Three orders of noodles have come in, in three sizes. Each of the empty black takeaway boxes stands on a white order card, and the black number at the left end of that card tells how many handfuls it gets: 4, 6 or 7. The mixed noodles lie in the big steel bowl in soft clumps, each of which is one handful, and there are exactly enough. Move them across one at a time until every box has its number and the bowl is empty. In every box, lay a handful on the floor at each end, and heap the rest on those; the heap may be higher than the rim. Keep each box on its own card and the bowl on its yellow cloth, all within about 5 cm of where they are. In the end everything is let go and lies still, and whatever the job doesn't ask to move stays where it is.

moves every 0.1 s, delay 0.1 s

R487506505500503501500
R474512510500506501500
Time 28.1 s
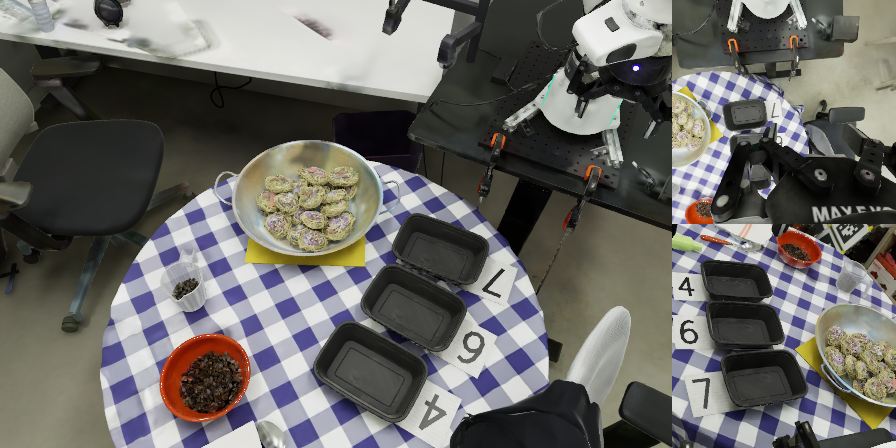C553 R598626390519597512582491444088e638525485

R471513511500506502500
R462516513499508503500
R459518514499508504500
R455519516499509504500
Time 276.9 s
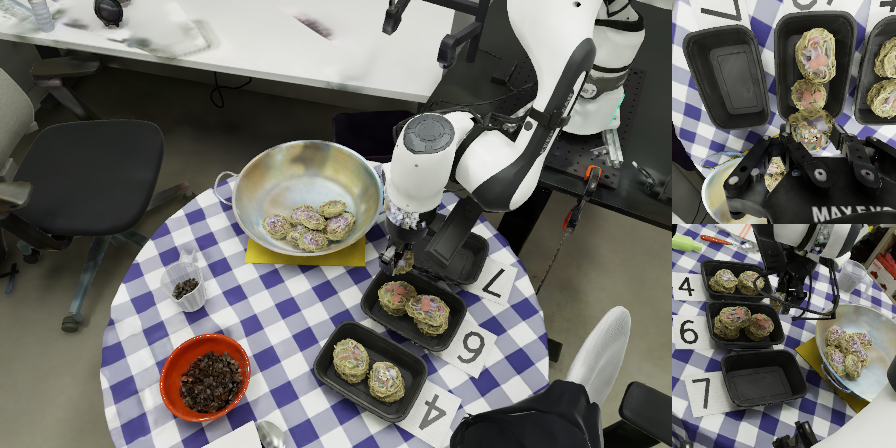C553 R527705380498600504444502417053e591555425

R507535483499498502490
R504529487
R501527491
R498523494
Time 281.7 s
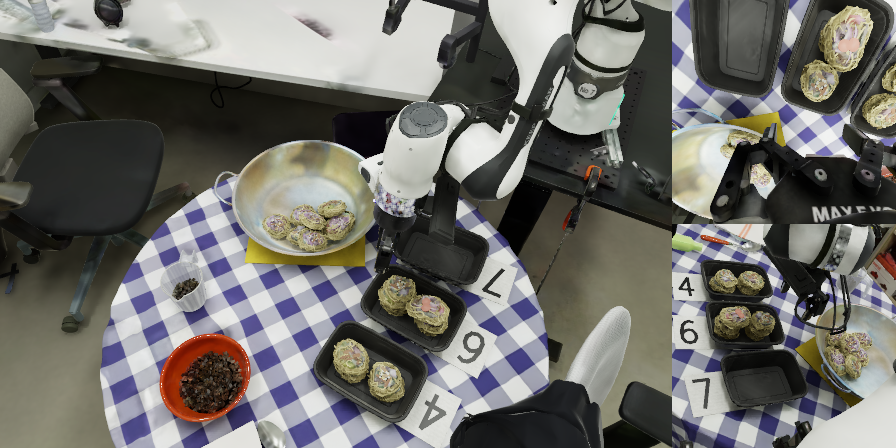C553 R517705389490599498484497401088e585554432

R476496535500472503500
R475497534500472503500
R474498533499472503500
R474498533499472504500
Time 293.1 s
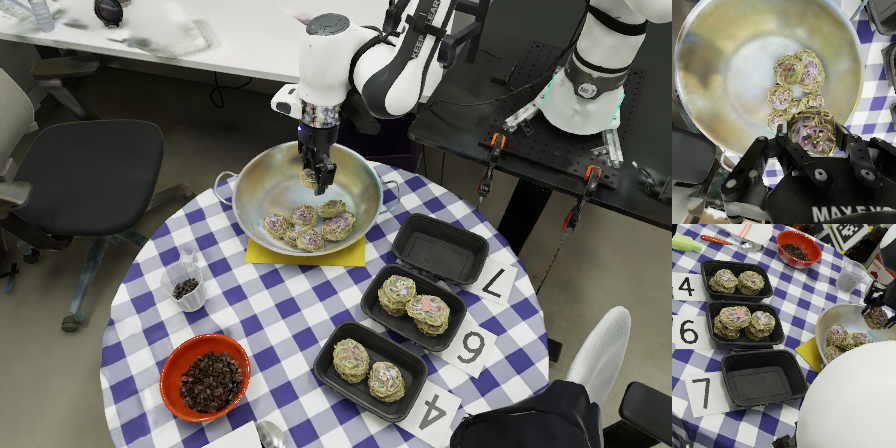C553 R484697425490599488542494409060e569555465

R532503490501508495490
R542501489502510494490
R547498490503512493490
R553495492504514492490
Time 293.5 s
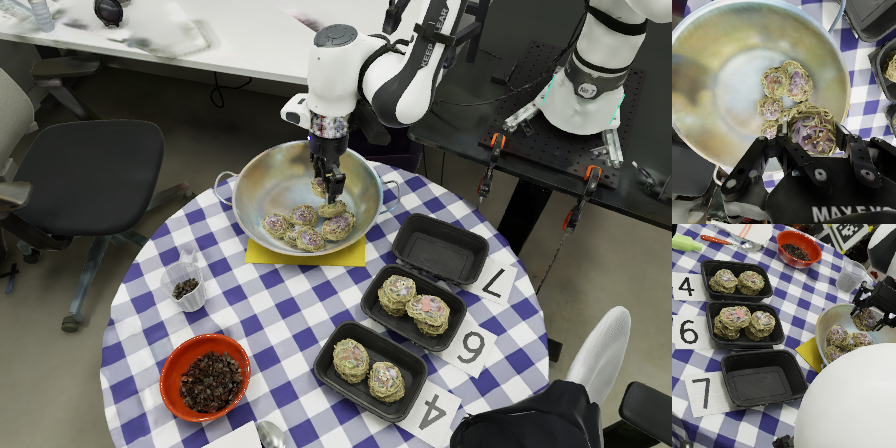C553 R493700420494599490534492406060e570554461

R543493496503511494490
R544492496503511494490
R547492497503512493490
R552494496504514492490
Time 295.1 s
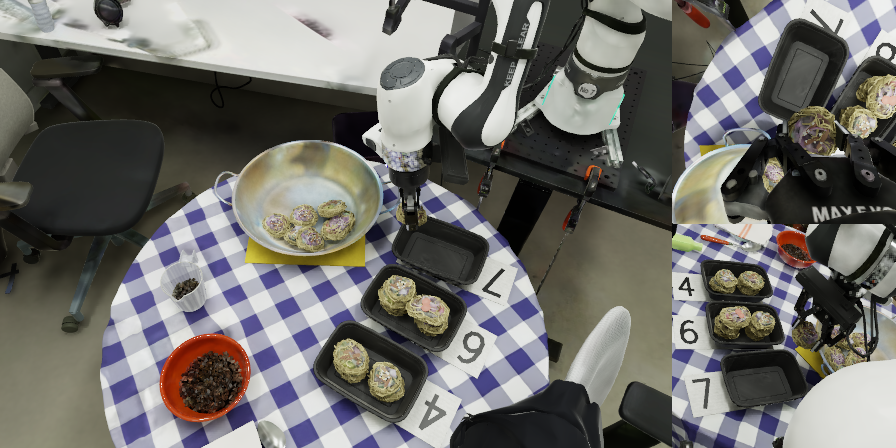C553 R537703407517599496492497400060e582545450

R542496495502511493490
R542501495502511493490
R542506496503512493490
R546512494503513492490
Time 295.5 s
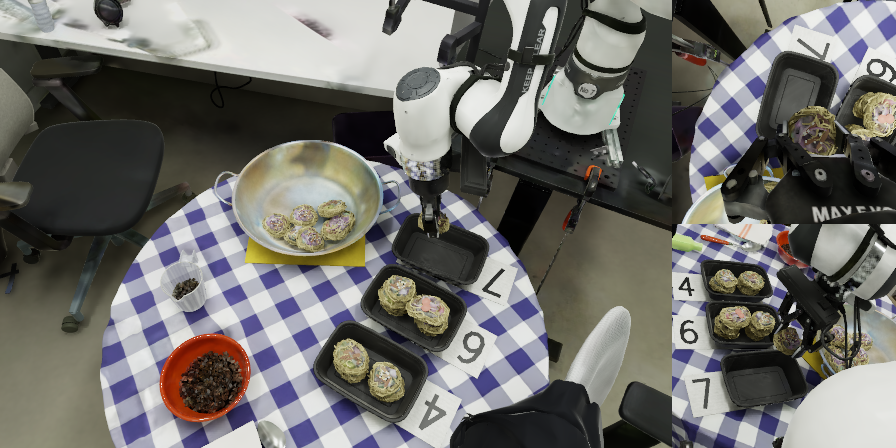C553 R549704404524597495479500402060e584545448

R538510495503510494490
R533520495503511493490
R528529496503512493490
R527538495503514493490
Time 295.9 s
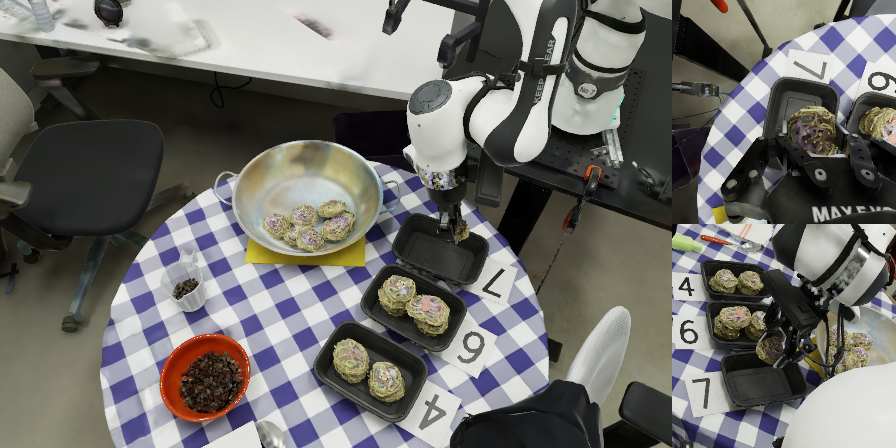C553 R560709402530595495470505405060e583547446

R519533495502511495490
R512537494501509496490
R506538493500508497490
R503537493500508498490
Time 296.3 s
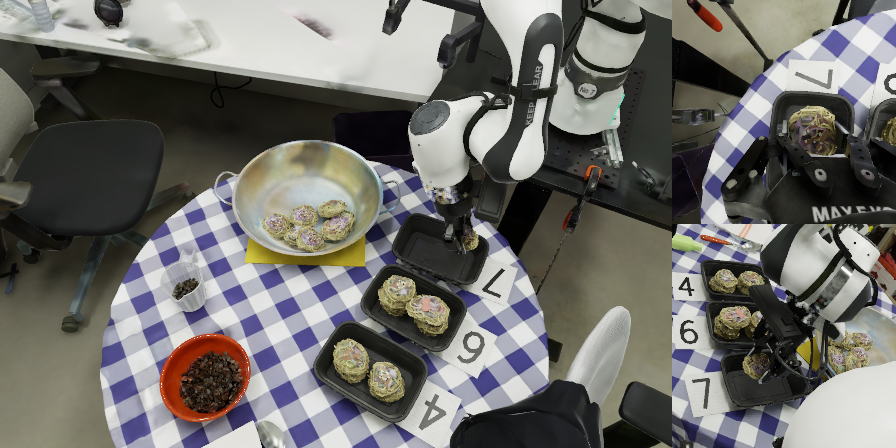C553 R565718402536593495463509408060e577554443

R502533494500507498490
R501529496500505499490
R499524497500504500490
R497520498500503501490
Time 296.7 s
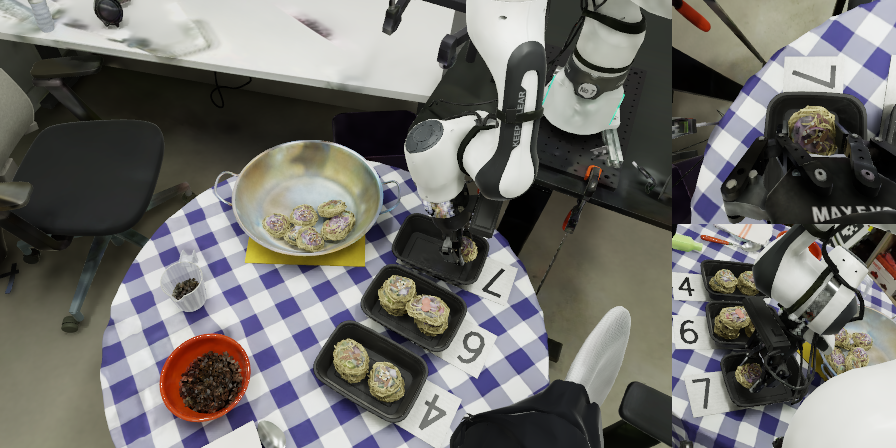C553 R566727401538593494460511409060e573561441

R497517499
R497514499
R497513500
R497513500
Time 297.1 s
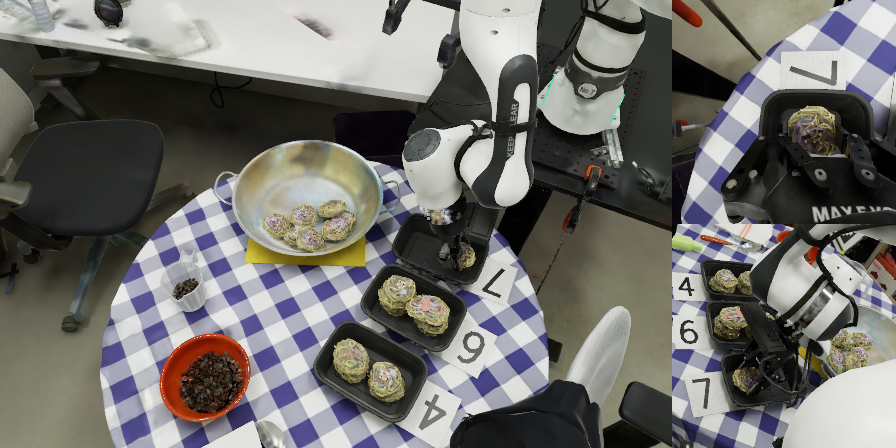C553 R566730401538592494459511409060e571565439

R497513501
R498512501
R498509501
R499506501
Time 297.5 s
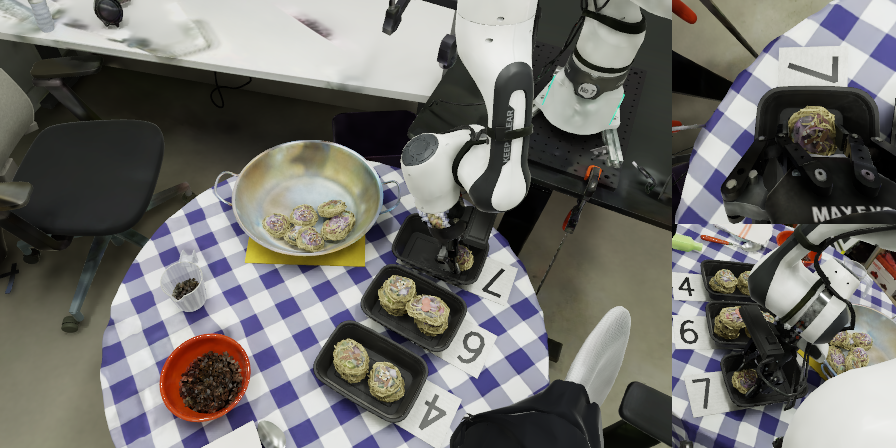C553 R566733401538592494458511410060e569567439

R498504501499501501514
R498503501499501501513
R498503501500501501513e500501499
R499502502500501501508e500501499
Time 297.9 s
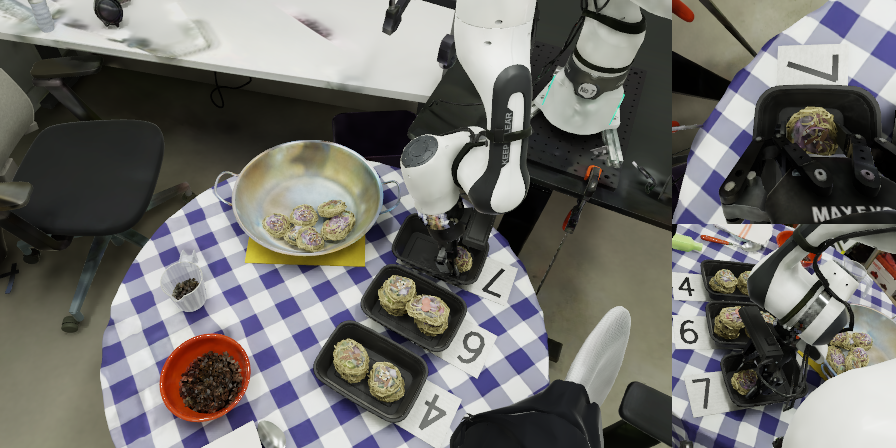C553 R565734401537593493458510410073e569568439

R500502501
hold
hold
hold
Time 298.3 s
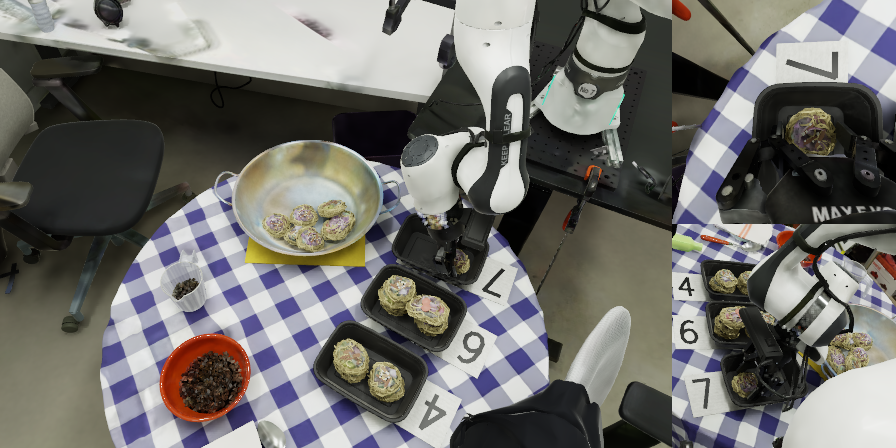C553 R565734401537593493457510410073e569568439

hold
hold
hold
hold
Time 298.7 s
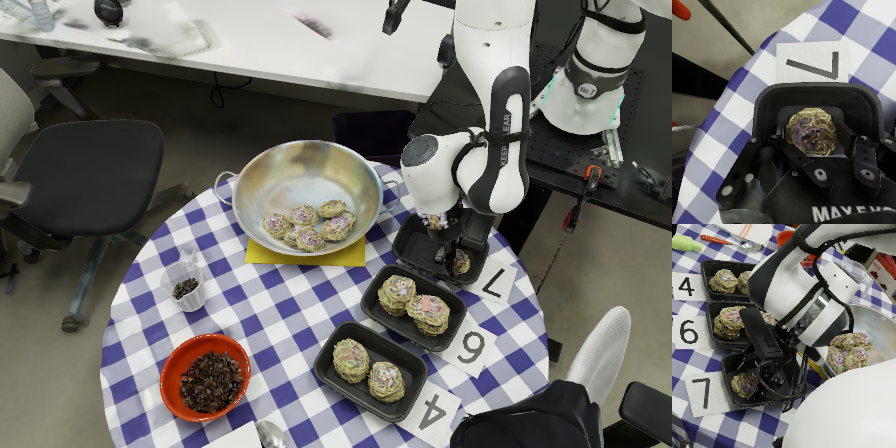C553 R565734401537593493457510410073e569568439

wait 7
R499495502
R497492502
R494485502
R492479503
R490464503500498500500
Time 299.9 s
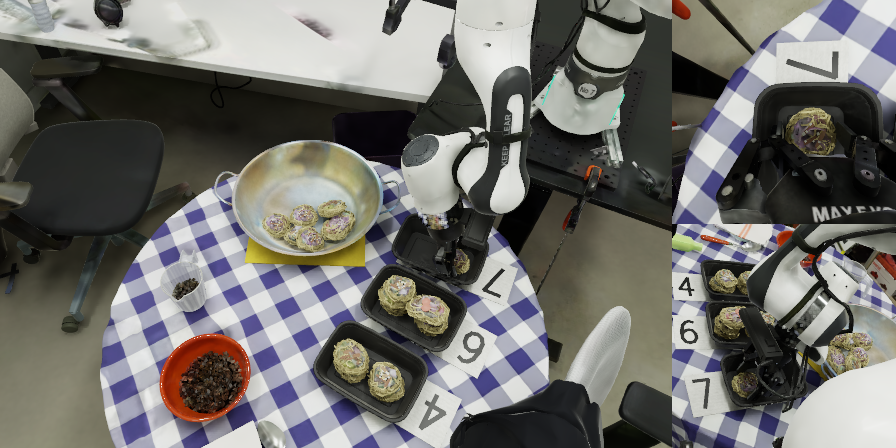C553 R564734401536593493457510410073e570566439

R490452504500497500500
R486440507499490501510
R481433510498483502510
R473434516498478504508
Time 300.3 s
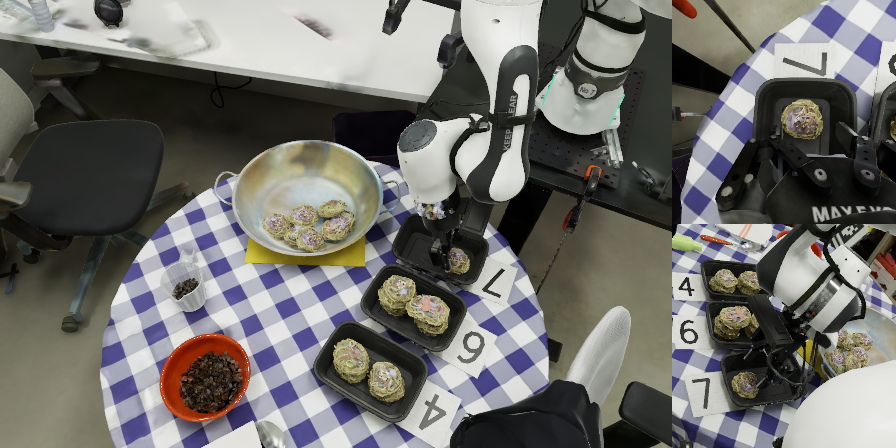C553 R559722400533594493463506407083e574559442

R466438521499475505500
R462452525499476504500
R460465527500477504500
R465477525500481503500
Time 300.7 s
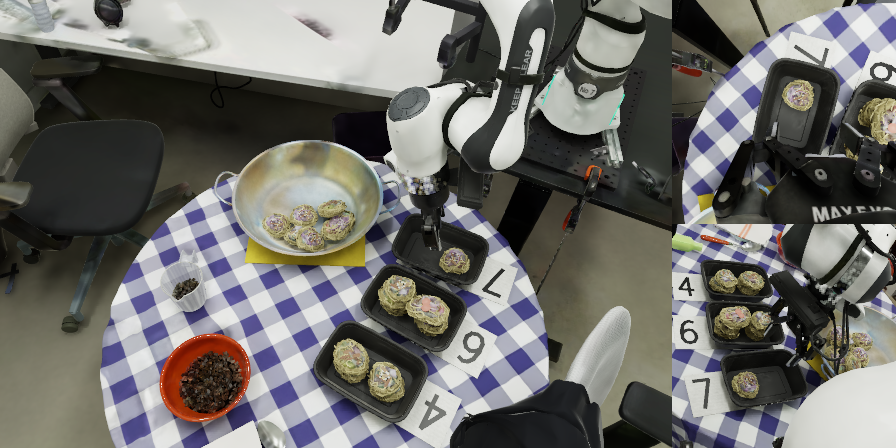C553 R547708404527596497485501401082e580549446

R462488524500482502500
R459494523500481502500
R460497521500482502500
R457501521500482502500
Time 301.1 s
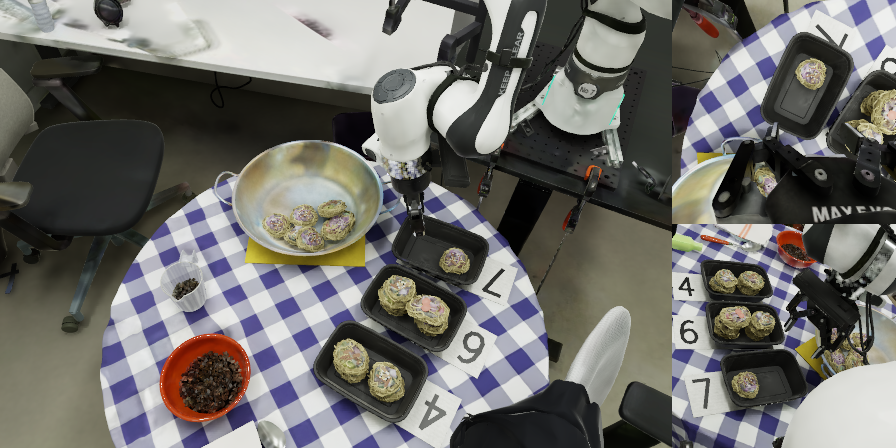C553 R536705409522598500502499400082e580548449

R455505521500482502500
R458507520500483501500
R455508521500482502500
R453509521500481502500
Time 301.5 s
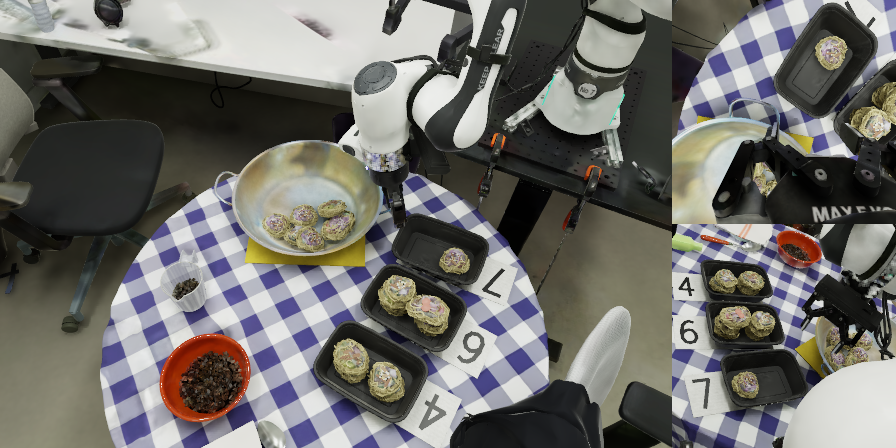C553 R525705414518598501519498402082e577550451

R456508520500483502500
R454508520500483502500
R452509521499482503500
R455508519500483503500
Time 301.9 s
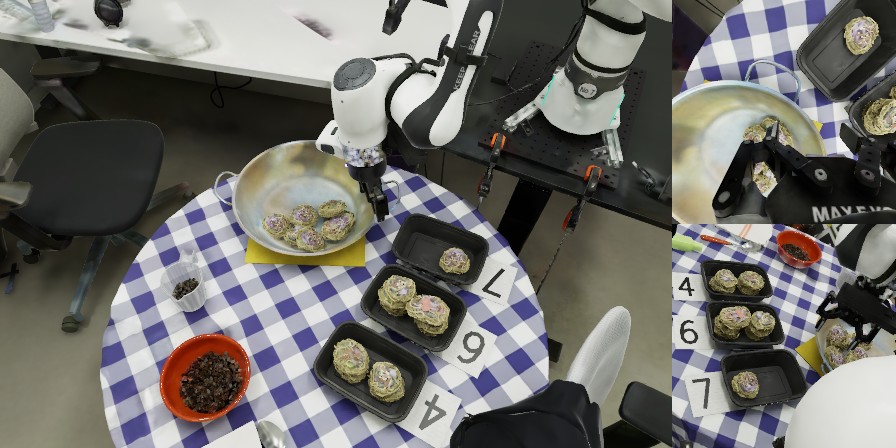C553 R515707418514599502534497406082e573553452

R453509520500483503500e481520508
R451510520499482503500
R454509519499483503500
R451510520499482504500
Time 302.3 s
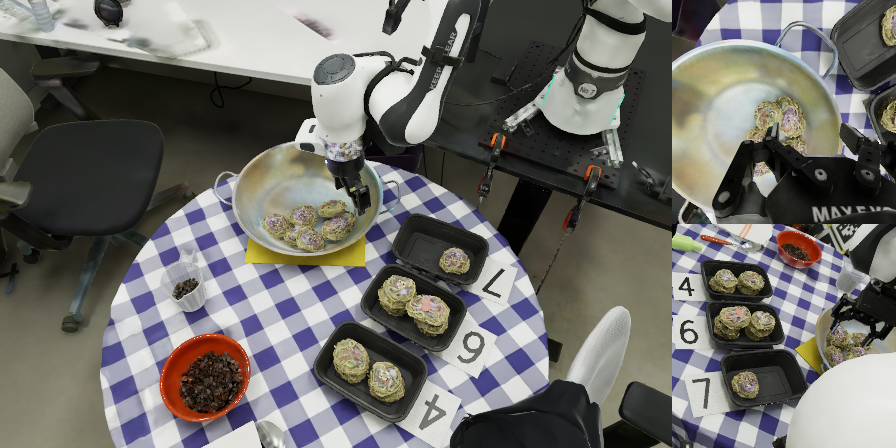C553 R501708423509600502551497414082e569558455

R452510520499483504500
R454510519499484504500
R464508513499488503500
R468507510499490503500
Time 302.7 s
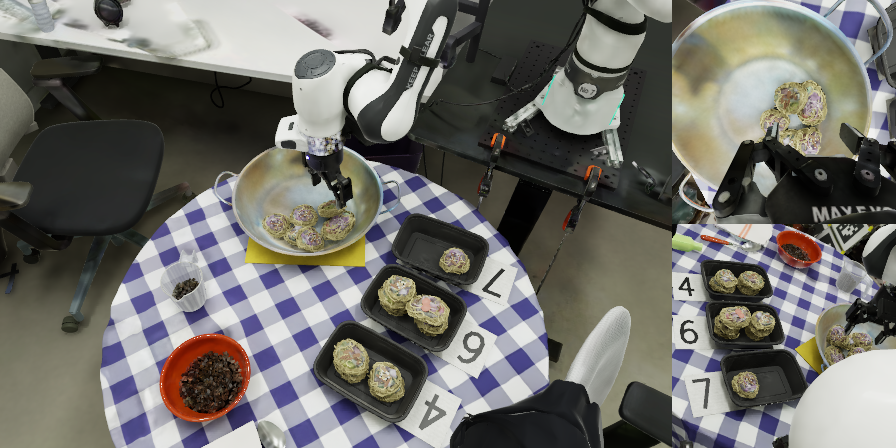C553 R492710428505600502563498422082e566562457

R472506508499491502500
R473505508499491502500
R475505508499492502500
R478505508499493502500
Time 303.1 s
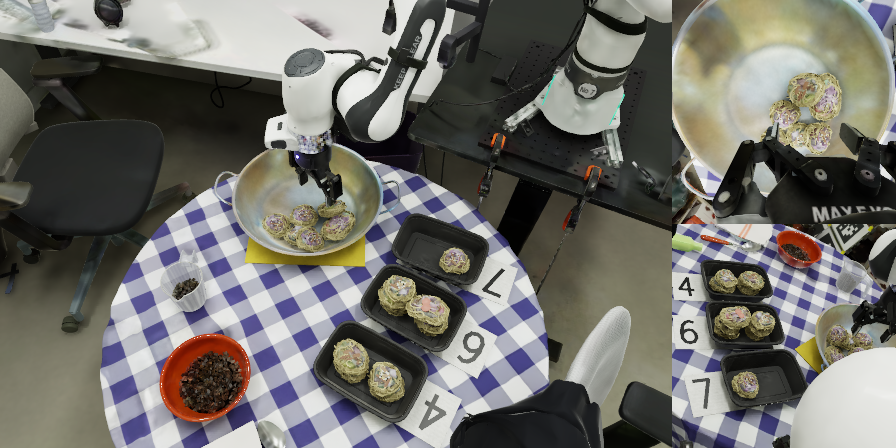C553 R485711429503600501569499428082e563565458

R480504508499494502500
R481504507499495502500
R481504507499496502500
R481504507499496502500
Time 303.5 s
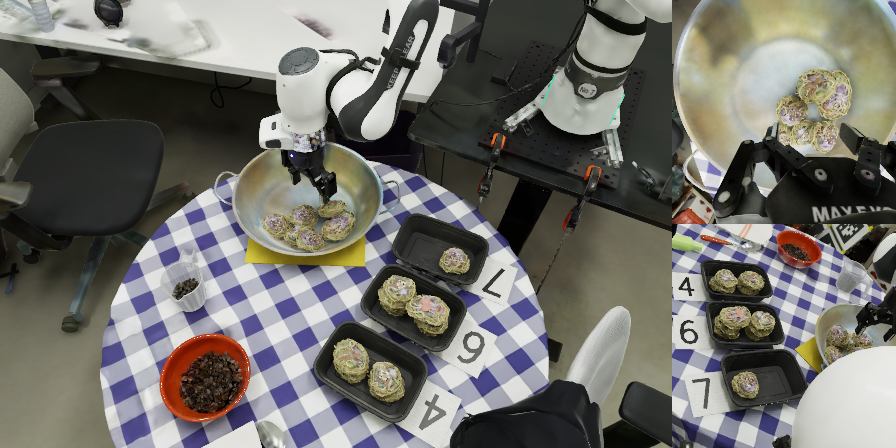C553 R482712431501600501573499432082e562567460

R483503506499496501500
R486503505500497501500
R489502505
R491502504
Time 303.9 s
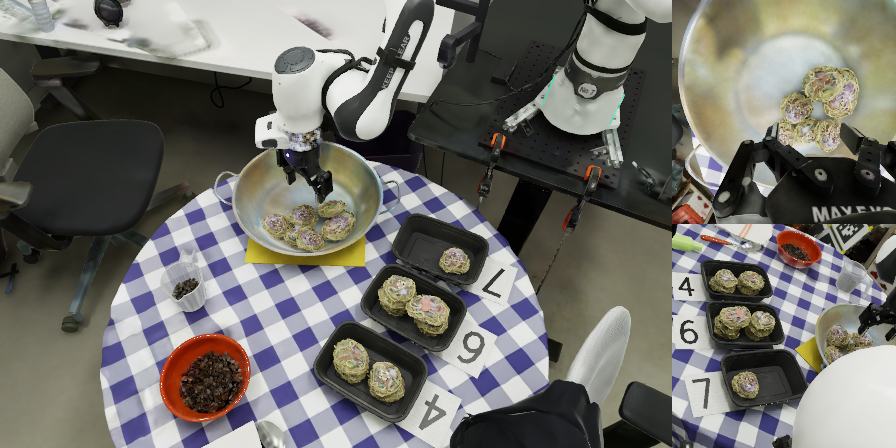C553 R480712431501600500575500434082e561568460

R492501504
R492501504
R493501505
R496501504
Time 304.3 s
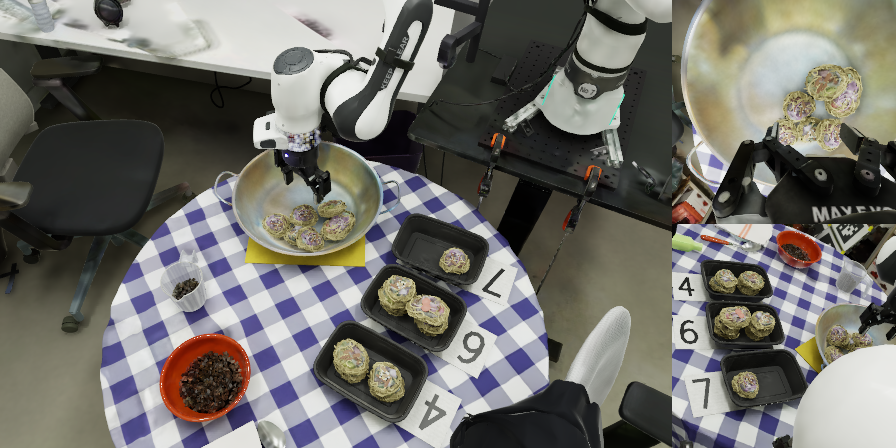C553 R478712432500600500576500435082e560569461

R498501502
hold
R502500499
R503499499
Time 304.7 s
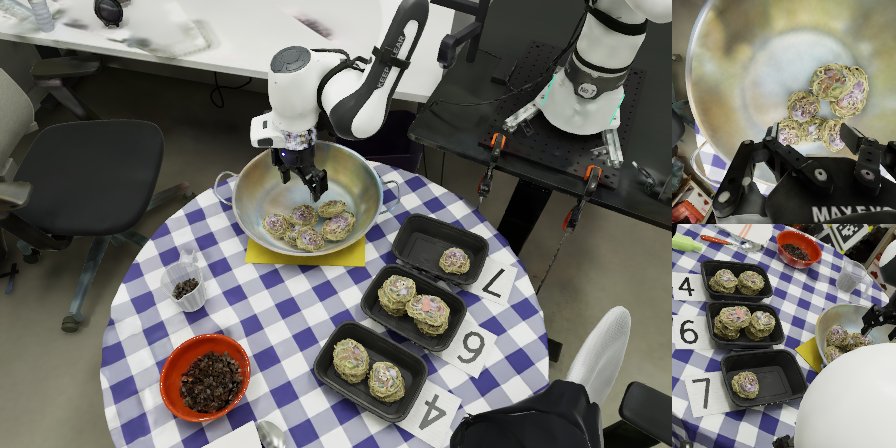C553 R477713432500600500576500435082e560570462

R502499500
R502499501
hold
hold
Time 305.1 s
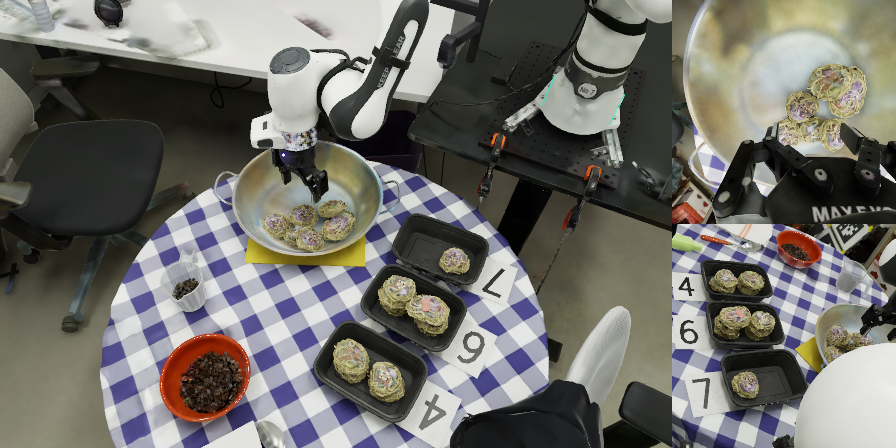C553 R477713432500600500576500435082e560570462

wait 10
R501514502
R501528502
R500530501
R498539499
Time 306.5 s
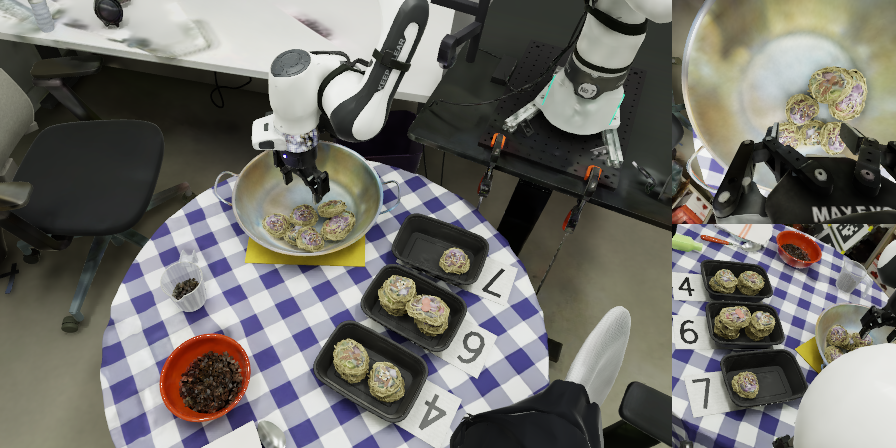C553 R479716433502600502576500435082e559572462

R493543497
R490544496498500503500
R488543496498500503500
R488538495498500503500
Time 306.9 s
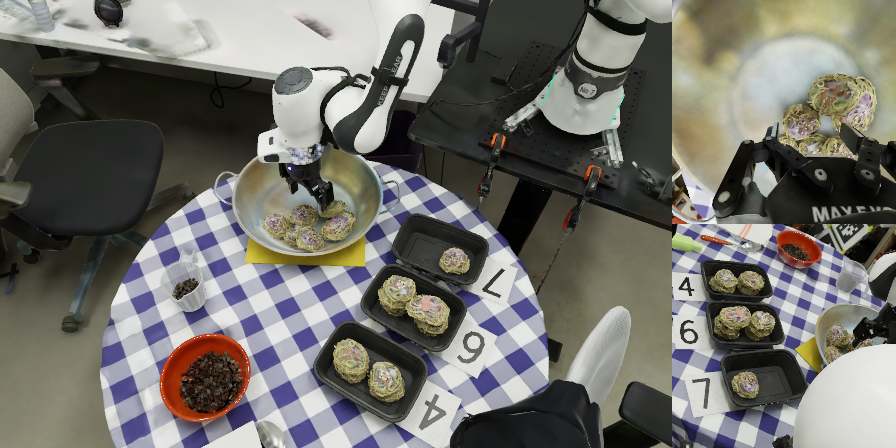C553 R481726434503600502576499435082e557578461

R487533495498500504500
R487527495498500504500
R488523495498500504500
R489519496498501503500
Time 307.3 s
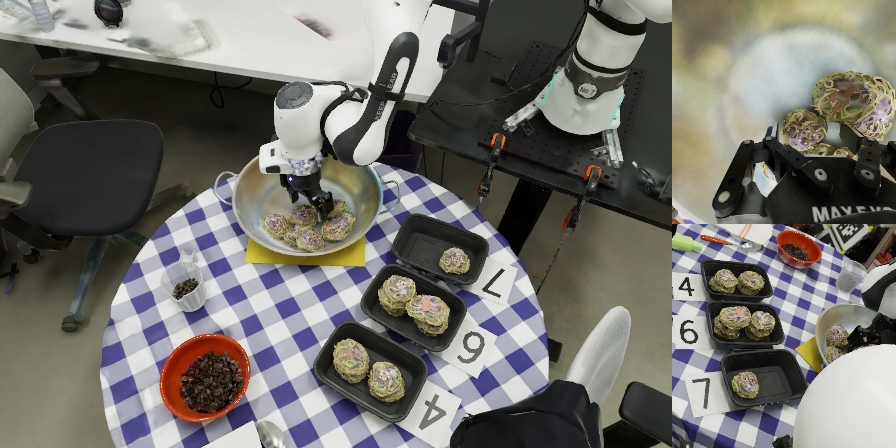C553 R480732434503600502576499435082e555583460

R489516496498501503500
R489512496498500503500
R490510496498500503500
R491509496498500503500
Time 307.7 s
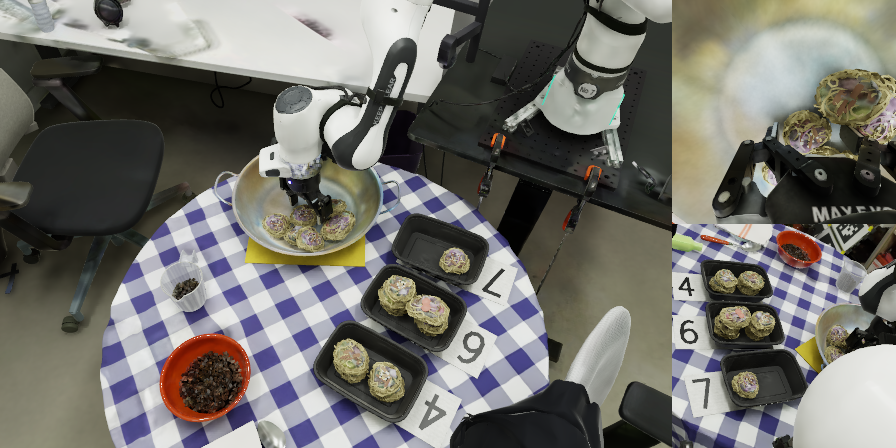C553 R480734434503600502576499434082e554585460

R491509496498500503500
R492509496498500503460
R493509497498500503460
R495507498499500502460
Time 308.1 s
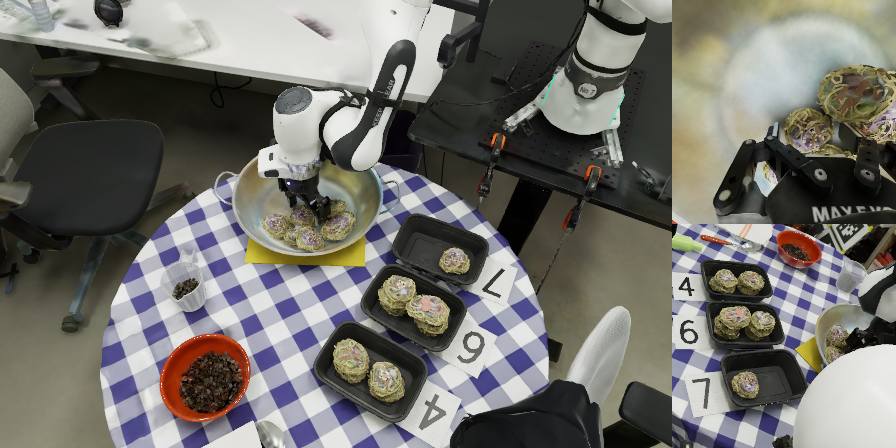C553 R479735433501600501575499434075e554586460

R497504499499500501460
R498504500499500501460
R499504500500500501460
R499504500500500501460
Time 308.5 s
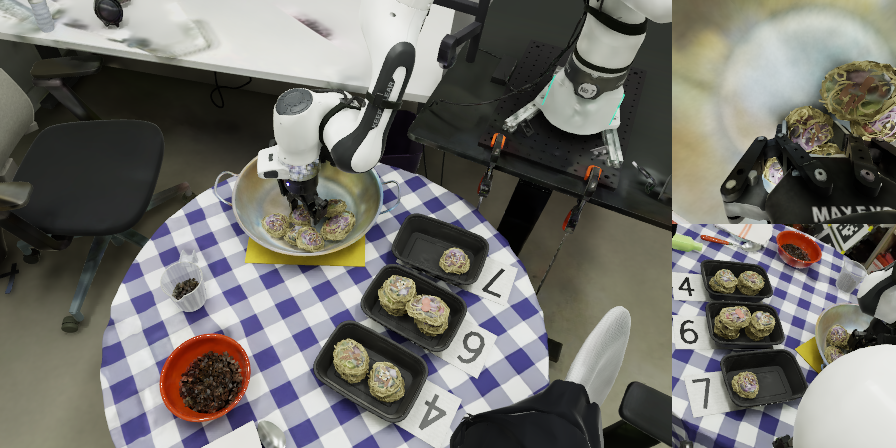C553 R478735433501600500575500434061e554587460

R499504500500500501460
R499504500
R499504500
R499504500
R499504500
R499500500
R499495500
R499479500500501501490
R499463500500503500490
R500445500500510500490
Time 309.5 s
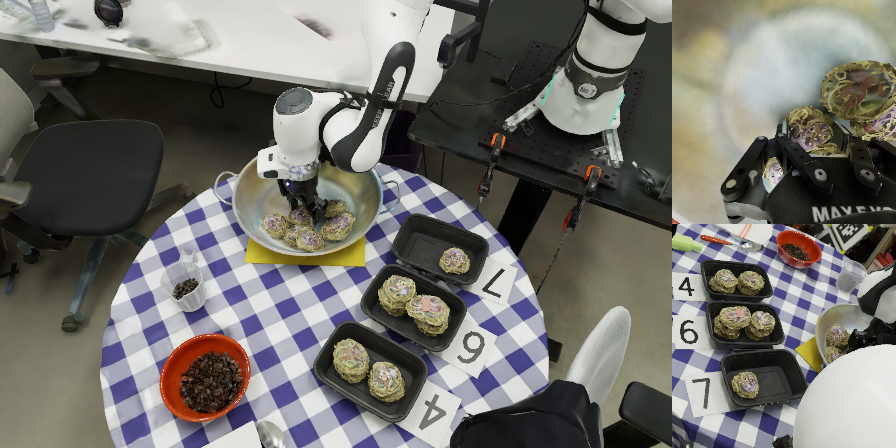C553 R477734433500600500575500434060e554586460

R503431500500517500490
R509422501500523498490
R514419502500525497490
R519420503500526496490
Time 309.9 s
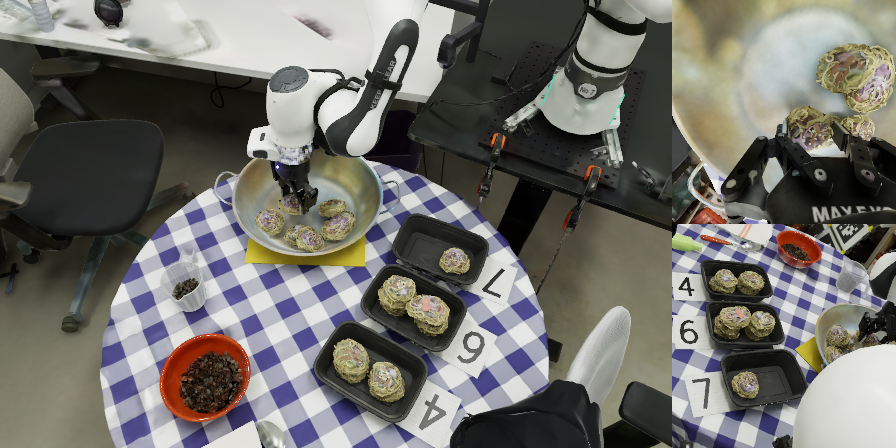C553 R473720432496600500564502423060e557577460

R522423504500526495490
R524444505500519495490
R524464505500512495490
R523482505500506496490
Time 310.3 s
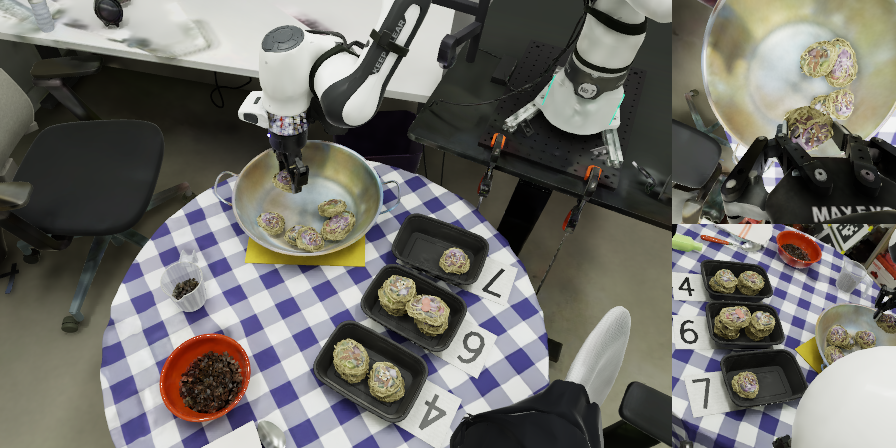C553 R472700432496600500545502411060e563564460

R521492504500504496490
R519494503500503496490
R516492502500502496490
R513491501500501497490
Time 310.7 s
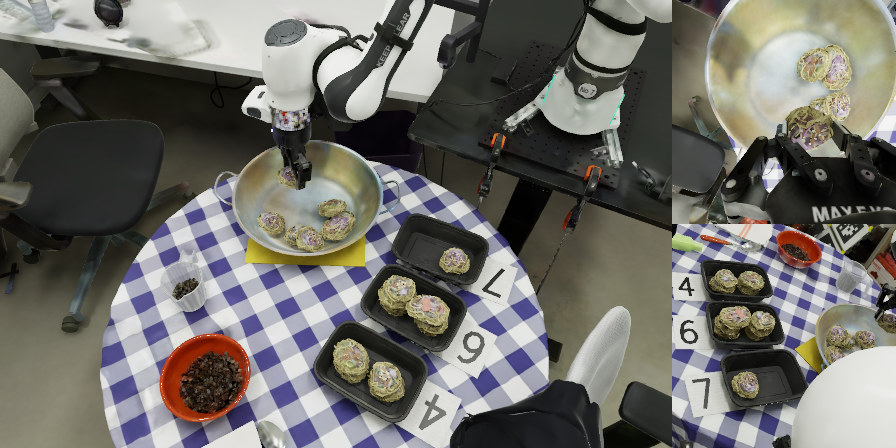C553 R475700432498600500543501410060e565562460

R510491501
R506493501
R503497501
hold
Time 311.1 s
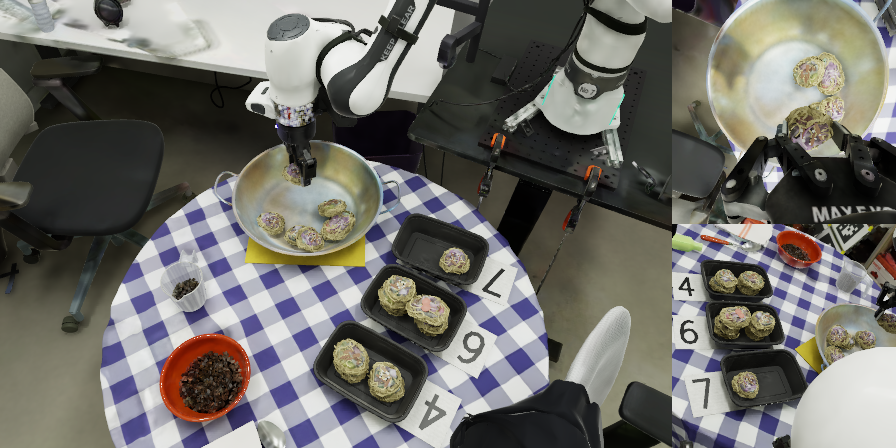C553 R478697433500600500542500409060e566560460

R499502500
R498503500
R498503500
R498503500
R498503499
R498503499
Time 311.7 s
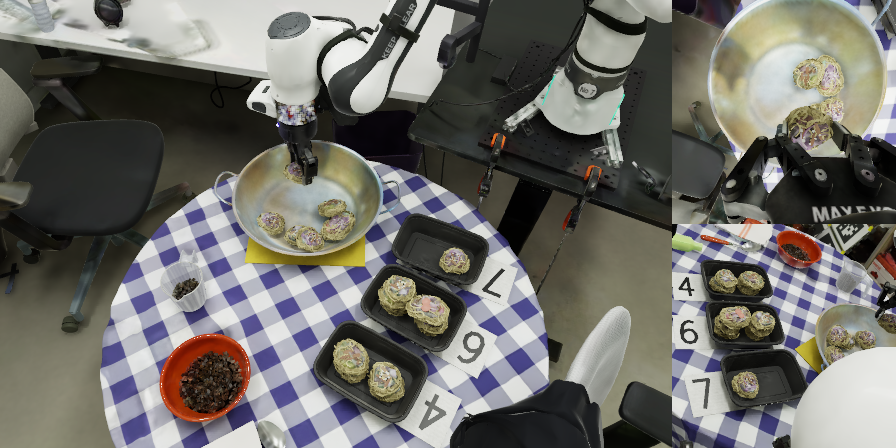C553 R478697433500600500542500409060e567559460

R498502499
R498502499
R497502499
R497502499
R497501499
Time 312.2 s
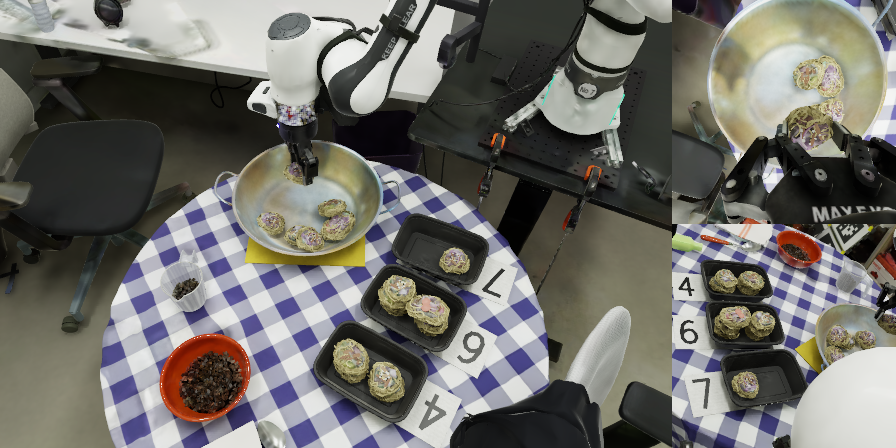C553 R478697433501600500542500409060e567559460

R496500499
R496500499
R497500499
hold
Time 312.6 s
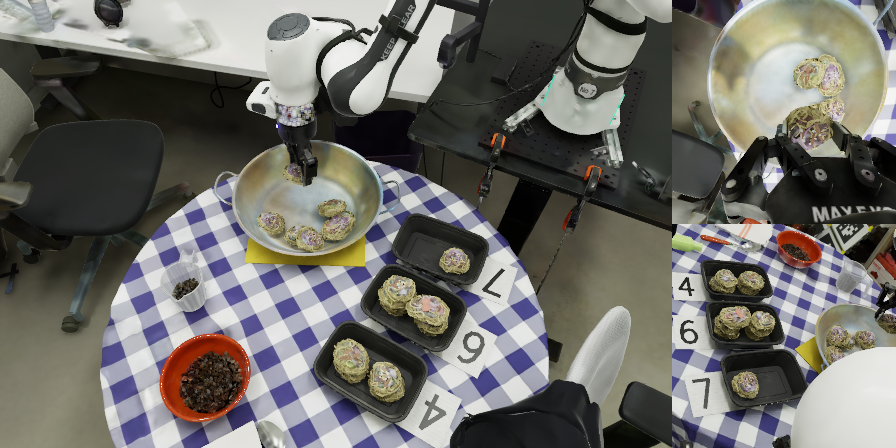C553 R478698433500600500542500409060e566560460

hold
hold
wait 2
R515501495500505500490
R529501491500510500490
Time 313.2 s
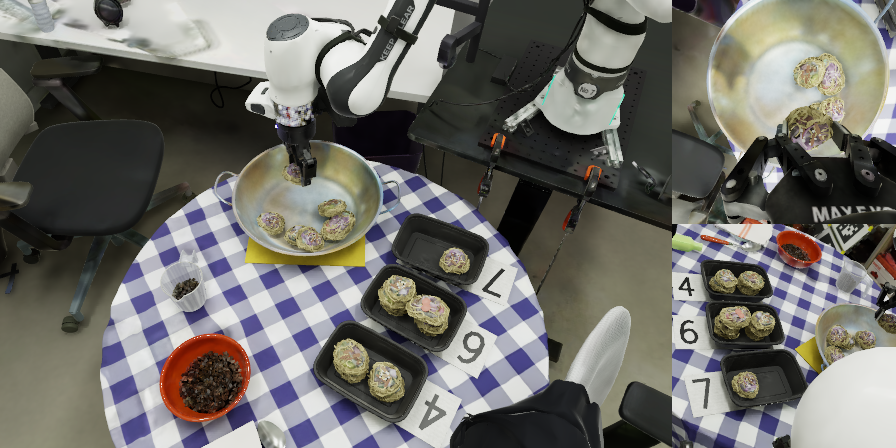C553 R478698433500600500542500409060e566560460

R534501489500511500490
R543499488500513501490
R548496489501515502490
R553494490501517502490
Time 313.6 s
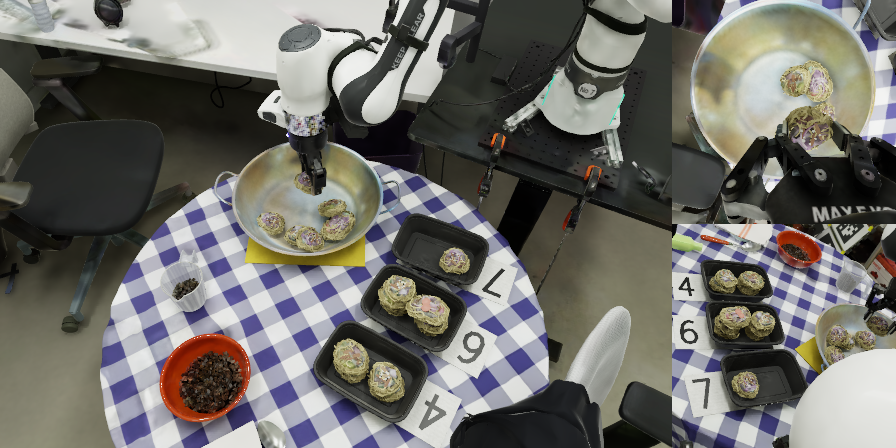C553 R486701428502600499532499405060e568558457

R544492494501513502490
R545491494501514502490
R547491495501515502490
R552492494501517501490
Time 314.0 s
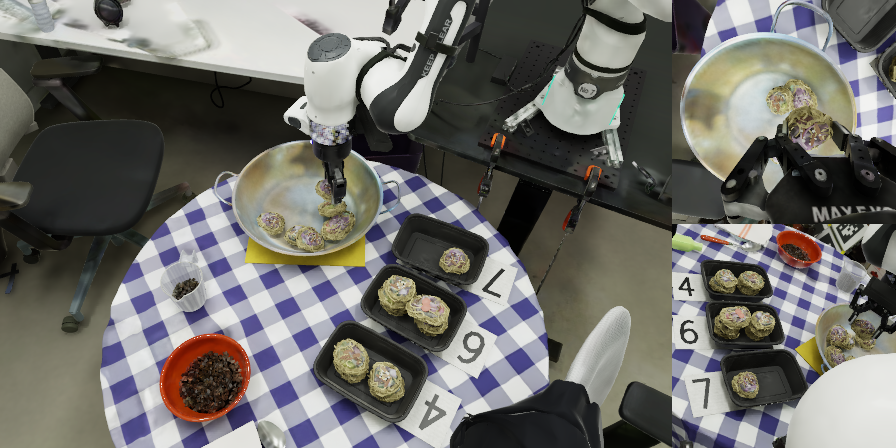C553 R497702424501600500520499402060e573554454

R544492495501513501490
R545492494500513502490
R546492494500515502490
R551493493500517502490
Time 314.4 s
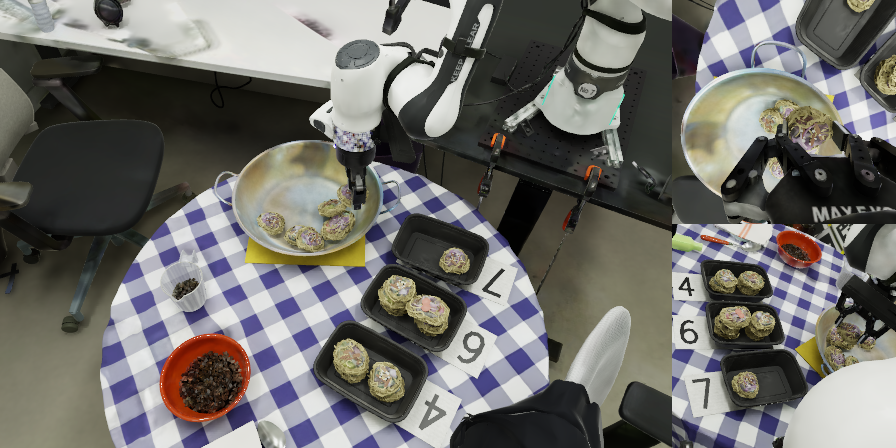C553 R508702420502600500509500400060e577550452

R543493495500513502490
R544492494500513502490
R546493494500515502490
R551494493501517502490
